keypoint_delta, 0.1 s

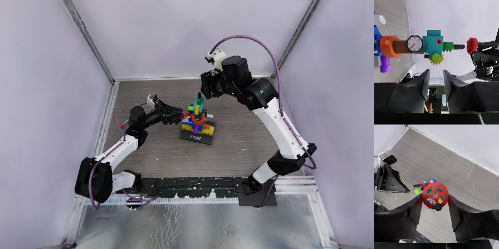R 70 548 479, -48 49 73, 83 -1 56, 55. L -55 678 444, 86 0 51, 0 -100 0, 32. Camera 956, -3 87 49, 100 3 0

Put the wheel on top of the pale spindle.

R487504503524502511453503470 L500500500500495500500504500
